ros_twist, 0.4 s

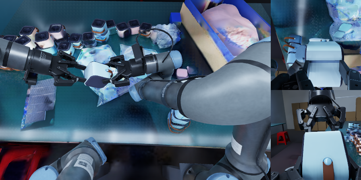R 394 140 304, -24 97 -4, 97 24 -4, 71. L 379 209 324, 15 -73 -67, 98 21 -1, 52. Camera 94 -6 768, 45 2 -89, 4 -100 -1

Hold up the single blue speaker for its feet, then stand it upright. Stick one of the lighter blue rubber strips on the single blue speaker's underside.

right_twist: {linear: {x: 0.000, y: 0.000, z: 0.000}, angular: {x: 0.00, y: 0.00, z: 0.00}}
right_gripper: {position: 0.054}
left_twist: {linear: {x: 0.000, y: -0.001, z: 0.000}, angular: {x: -0.02, y: 0.00, z: 0.00}}
left_gripper: {position: 0.060}
